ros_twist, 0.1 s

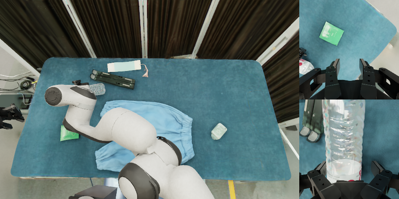R 566 405 29, 42 12 -90, -86 -27 -44, 85. L 328 527 253, 0 0 -100, -69 73 0, 40. Camera 250 -14 868, 36 5 -93, 13 -99 0

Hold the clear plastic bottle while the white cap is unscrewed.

right_twist: {linear: {x: 0.004, y: 0.001, z: 0.003}, angular: {x: 0.00, y: 0.00, z: 0.00}}
right_gripper: {position: 0.085}
left_twist: {linear: {x: 0.000, y: 0.000, z: 0.000}, angular: {x: 0.00, y: 0.00, z: 0.00}}
left_gripper: {position: 0.040}
